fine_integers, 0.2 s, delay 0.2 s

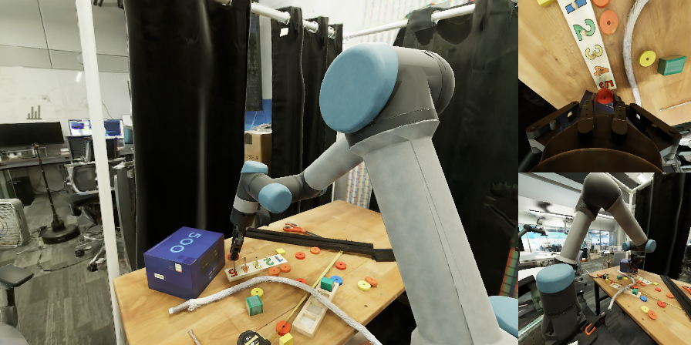R 647 36 88, 17 20 -96, -78 63 0, 33. Camera 54 478 541, 70 -67 -25, -69 -72 -2
64668,3645,8817,-12515,26096,1644,3311

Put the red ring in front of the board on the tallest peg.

64461,3696,8211,-12502,26135,1696,2295
